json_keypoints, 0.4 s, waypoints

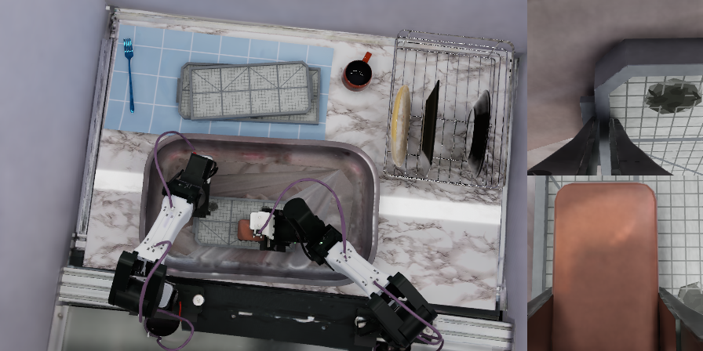R 202 72 51, -6 83 -55, 100 6 -2, 52. L 236 246 28, 8 0 -100, 5 -100 1, 7. Camera 148 55 1505, 14 2 -99, 13 -99 0
{"right": {"points": [209.2, -27.8, 117.5, 165.9, 69.5, 51.6, 237.9, 74.0, 50.4]}, "left": {"points": [226.8, 246.6, 147.6, 237.0, 232.9, 28.1, 235.5, 259.5, 27.9]}}

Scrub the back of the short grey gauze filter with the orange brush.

{"right": {"points": [243.8, 21.0, 120.8, 218.8, 116.3, 50.4, 250.8, 118.4, 49.3]}, "left": {"points": [225.5, 246.9, 139.6, 234.6, 236.6, 19.9, 233.4, 256.6, 19.8]}}
